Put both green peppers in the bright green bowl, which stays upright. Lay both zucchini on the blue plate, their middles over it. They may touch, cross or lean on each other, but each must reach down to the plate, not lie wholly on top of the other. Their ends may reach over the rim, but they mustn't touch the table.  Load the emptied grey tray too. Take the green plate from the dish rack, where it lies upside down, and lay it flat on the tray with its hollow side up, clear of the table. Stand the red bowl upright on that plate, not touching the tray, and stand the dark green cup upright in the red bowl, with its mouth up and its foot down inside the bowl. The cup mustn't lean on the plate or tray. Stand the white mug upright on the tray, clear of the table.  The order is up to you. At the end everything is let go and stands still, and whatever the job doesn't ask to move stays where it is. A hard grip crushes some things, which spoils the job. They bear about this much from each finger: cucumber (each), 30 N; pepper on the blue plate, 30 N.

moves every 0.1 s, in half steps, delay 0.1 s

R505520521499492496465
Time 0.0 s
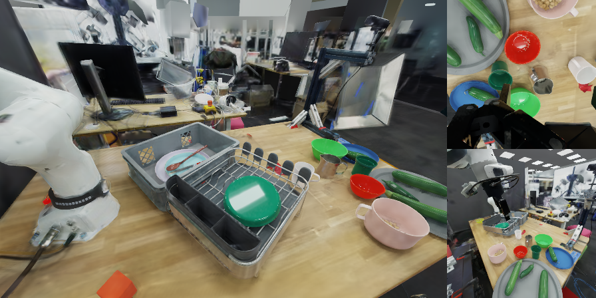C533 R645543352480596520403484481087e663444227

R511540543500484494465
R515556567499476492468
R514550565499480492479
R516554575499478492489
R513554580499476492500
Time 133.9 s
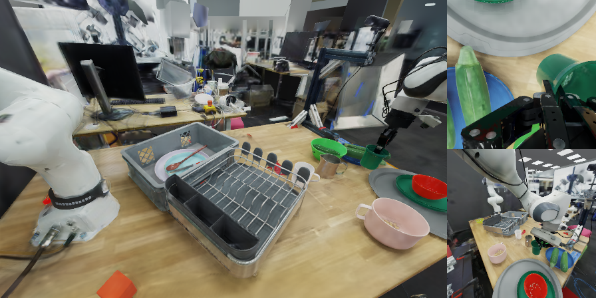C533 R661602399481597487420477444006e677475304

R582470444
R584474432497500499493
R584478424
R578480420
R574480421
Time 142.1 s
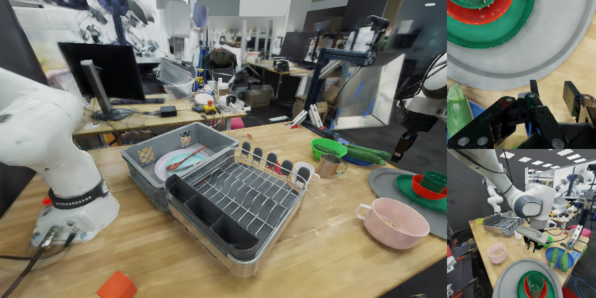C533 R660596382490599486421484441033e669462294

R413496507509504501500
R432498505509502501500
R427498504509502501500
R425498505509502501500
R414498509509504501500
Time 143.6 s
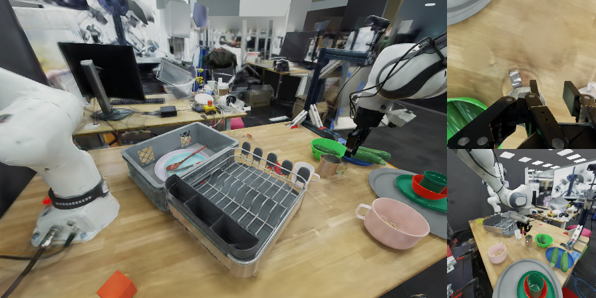C533 R617593384494599492420490441033e653462297

R426510526
R416512527
R435512525
R434514523504500501500
R440514523
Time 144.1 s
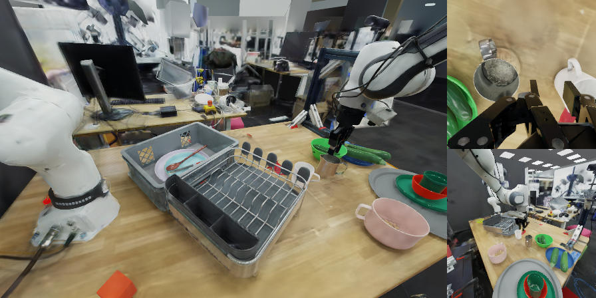C533 R603592386494600494420491441033e648464299

R440516523
R444516522501502497500
R462516520
R474524517
R484530516
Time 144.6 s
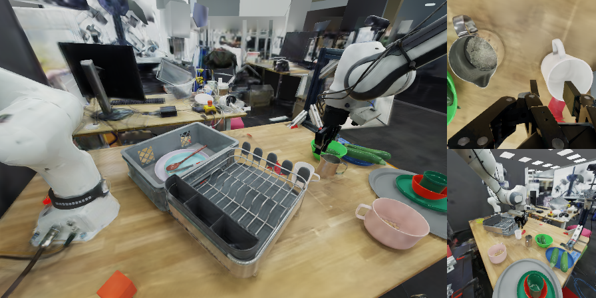C533 R593593388494600495420493441033e645466301

R488534515
R490534514502500499500
R488532515
R488528515
R486528515
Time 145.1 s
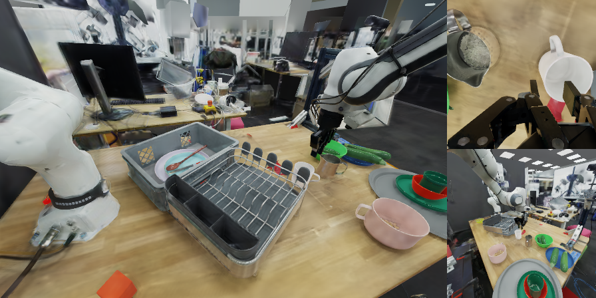C533 R591596388495600494420493441033e643468303

R486528515
R489524517
R493520517
R496516518
R498514518
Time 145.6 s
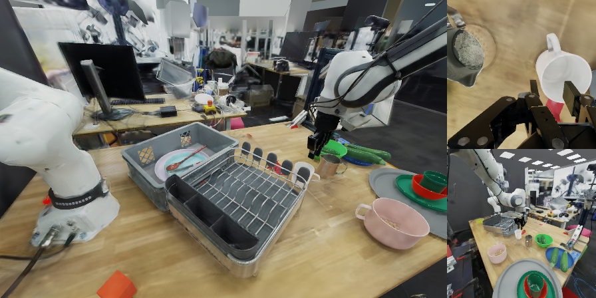C533 R589598388496600494420493441033e642470304

R497514516
R496514514
R497512510
R498506505
hold
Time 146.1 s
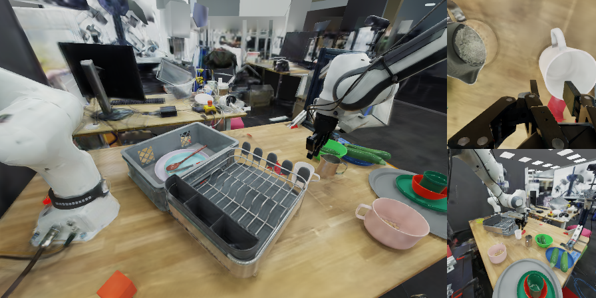C533 R589600390495600496419493441033e641471305

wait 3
R501498497
R503498497
R503498497
R503498497
R503498497
R503498497
R503498497
R501498497
R501498497
R501498497
R501498497
R503498497
R501498497
R502528493
R502558489
R502566489
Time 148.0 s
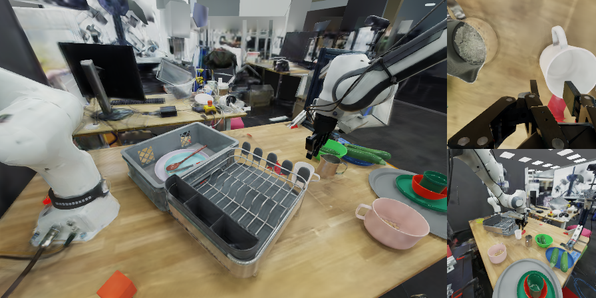C533 R589601389495600496419494441033e641472306

R495580493
R491586499
R489570504
R489554506
R488532508
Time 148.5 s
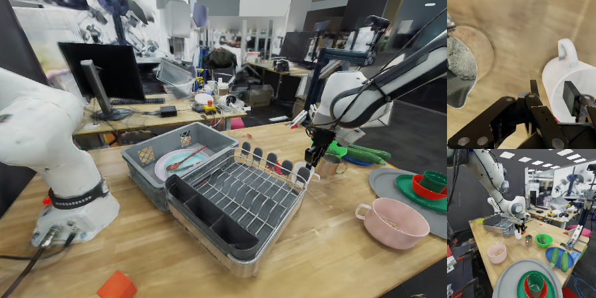C533 R590613387496600495420493440033e640476308

R489518512
R490512514
R490510514
R490510514
R491512512
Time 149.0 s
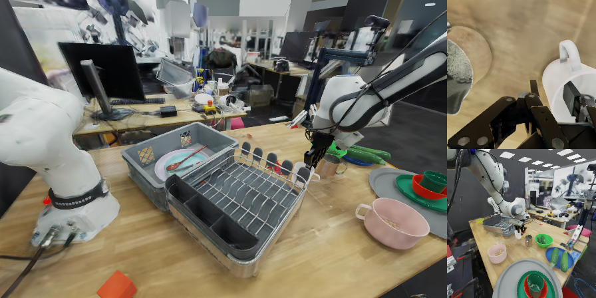C533 R590614387495600495420494440033e640477309

R493512509502502499466
R496510506500502500466
R497506503500502500470
R498500501500502500480
R502496499500500500491
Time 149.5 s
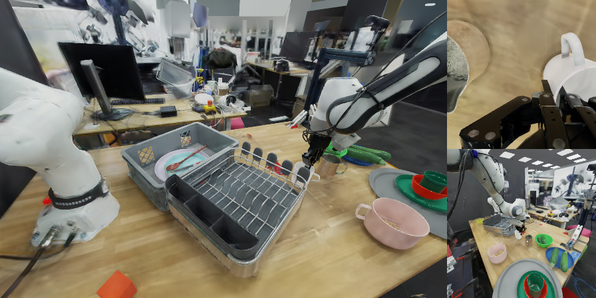C533 R588616389495600496420494441007e639479310

R501498497500500500495
R503498497500500500495
R501498497500500500495
R501496497
R501496497
R501496497
R501496497
R501474497
R501450497
R513426493
R524406483
R525424474
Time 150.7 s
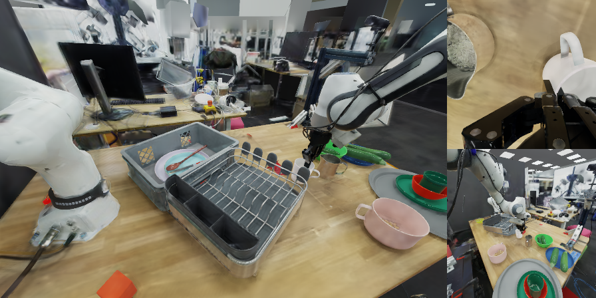C533 R589610392495600499419496441005e639476309

R520446467494498500495
R513472464492498501495
R505488465490496501495
R501494468490496501495
R501492472491498503495
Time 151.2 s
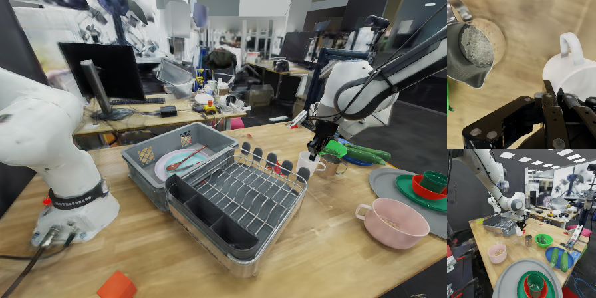C533 R591604390497600499419497441005e641471305

R501490478492498503495
R504490486
R504492492
R501496497
hold
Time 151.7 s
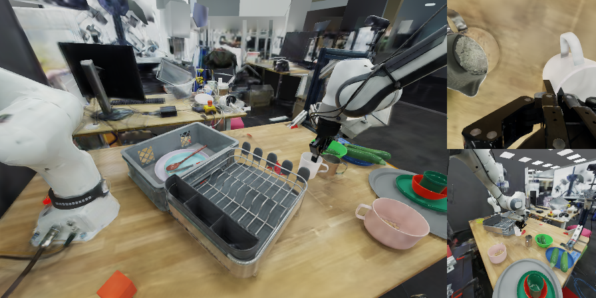C533 R592603387496600496420494441005e642470305

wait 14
R527502493
R555502481
R580502470
R573498472
R578490468503496501495
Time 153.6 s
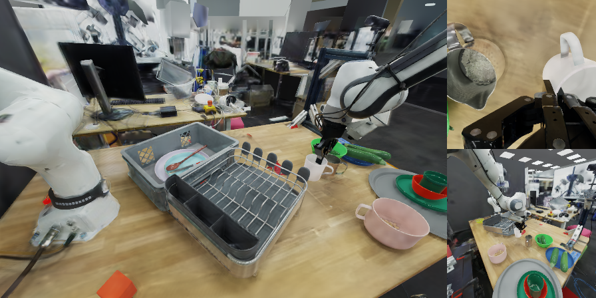C533 R599605385496600494419493441004e644469304

R580486463505496502495
R589484456505496502495
R570484463
R573484462
R575486459
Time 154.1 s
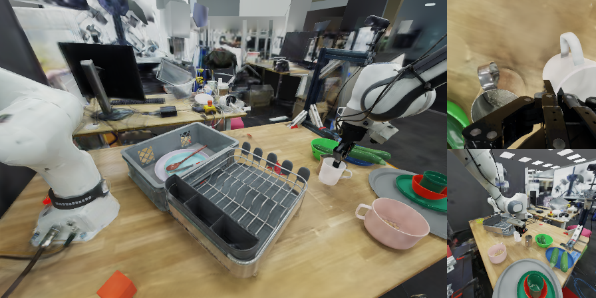C533 R612605381495600494420492440004e650465300

R586486455504496501495
R570486463
R574486463
R576486463
R585486459
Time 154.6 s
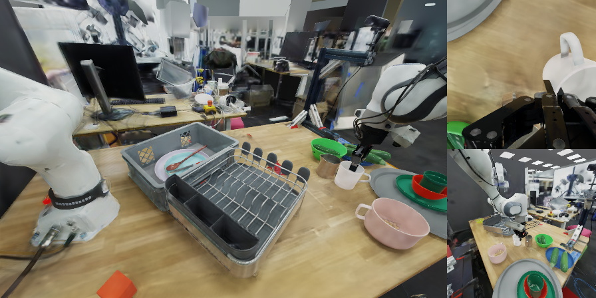C533 R625604375495600493421492440004e654461296

R568486465
R572486464504496501495
R576486463504496501495
R585488459504496501495
R569488467504498501495
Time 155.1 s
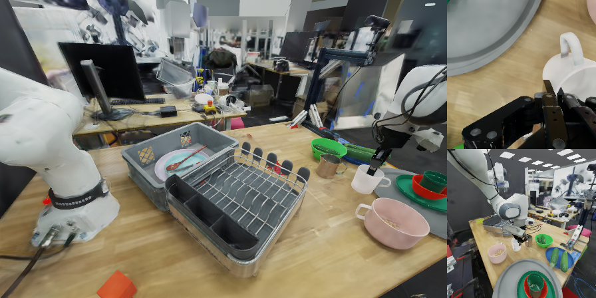C533 R639604370495600492421491439004e658458292

R571488467506498500495
R573486466506496500495
R584486460506496500495
R567486468506496500495
R571486467506498500495
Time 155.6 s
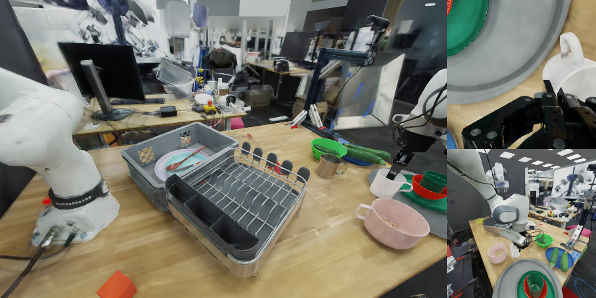C533 R653605364494600492422491438004e662456288

R573486466506498500495
R584488462
R567488468
R569492467504496501495
R569496467504496499495
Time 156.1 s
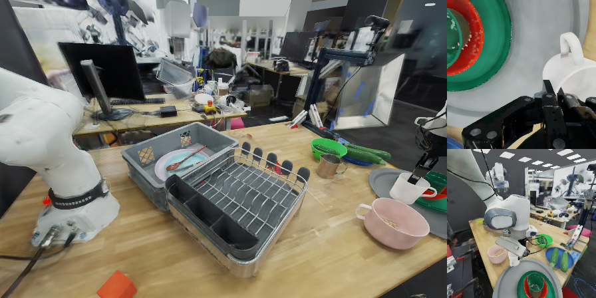C533 R666604359494599492422490438004e665454285

R568498470504496499495
R557512474506496498495
R542522481506496500495
R527530486506496500495
R518532491
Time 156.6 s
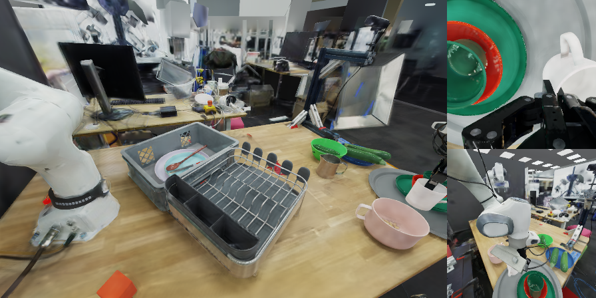C533 R675607355494599492423490437004e668454284

R513528495
R510526499
R509524501
R510522503505498496495
R508522504505496496495
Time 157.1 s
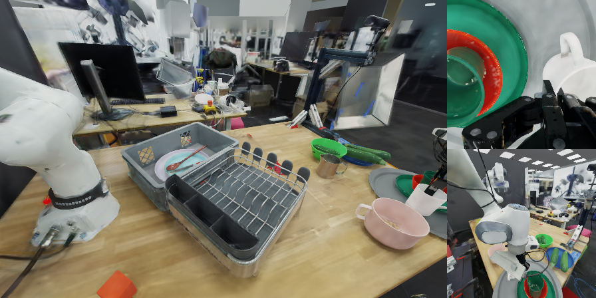C533 R676612354492599492423489438004e670456287

R508522504505496496495
R506520504503496497495
R506514506503496497495
R507508508505496496495
R508504510505496496495
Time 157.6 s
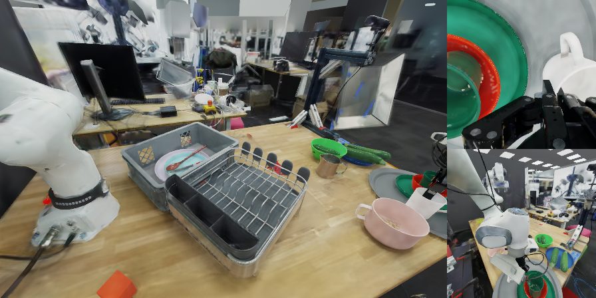C533 R676614353492599492423489437004e671458288

R508502510505496496495
R507502508505496496495
R505502507
R503502503
hold
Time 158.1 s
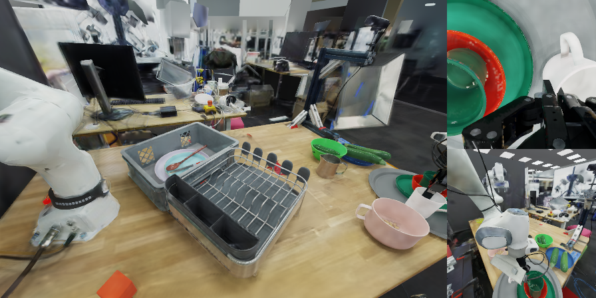C533 R677615354494600494424491436004e671458289

hold
hold
hold
R497498499499502498519
R497498499500502500519
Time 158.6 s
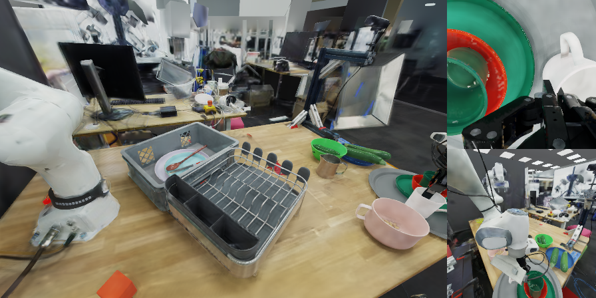C533 R677615354494600494424492436005e671458289

R497498499500502500518
R499498498500500500508
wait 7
R502474499
R503452501
R505424502
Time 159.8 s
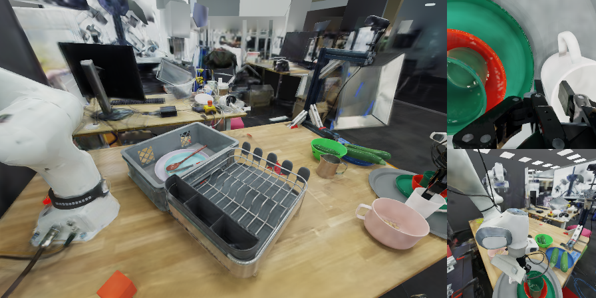C533 R677614355495600495424493436023e670457287

R501404497
R497390492
R496384489
R493382486495498504540
R492382484495498504540
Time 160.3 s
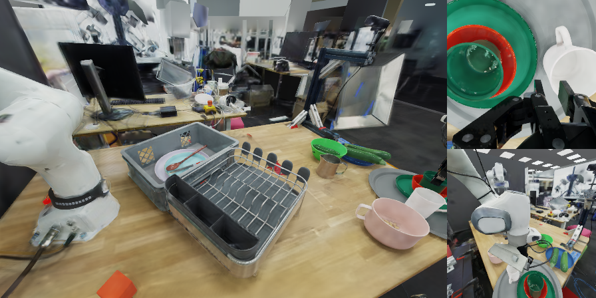C533 R679597357496600496423494437027e665450278

R492414484496498506540
R491448486496498506540
R491478486496498506540
R489496487496498506531
R490500489496498508522
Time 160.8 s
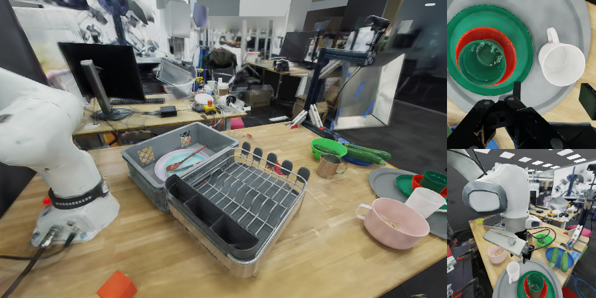C533 R679586356497600495423495437076e660446269

R489498493496498508512
R492496496498498505500
R496496499
R499496503
R499496504
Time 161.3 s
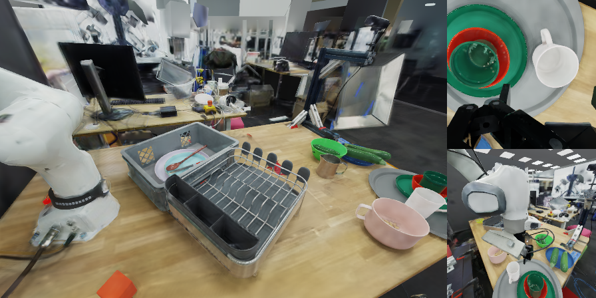C533 R678587354494600494423492436087e660446269

R501496504
R501496504
R501498504
hold
hold
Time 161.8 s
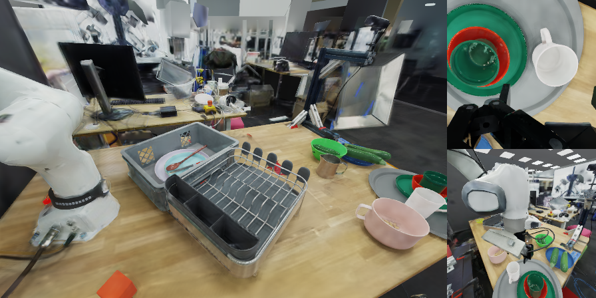C533 R678586355494600494424492436087e660446269

hold
hold
hold
hold
hold
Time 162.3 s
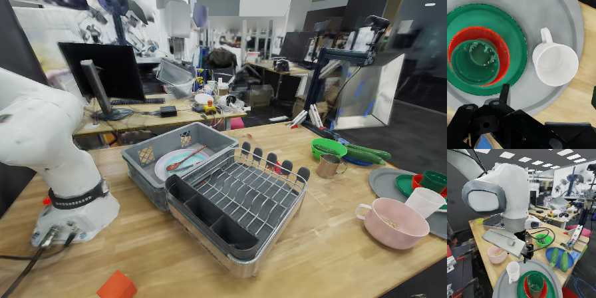C533 R678586355494600494424492436087e660446269

hold
hold
hold
hold
hold
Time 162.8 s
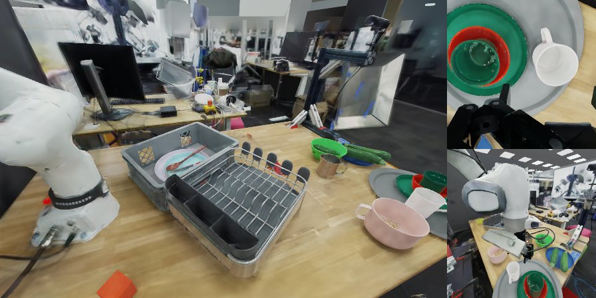C533 R678586355494600494424492436087e660446269

hold
hold
hold
hold
hold
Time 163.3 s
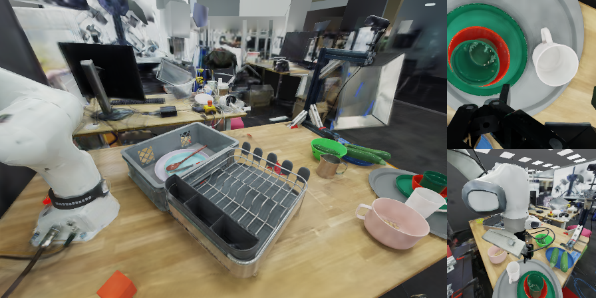C533 R678586355494600494424492436087e660446269

done
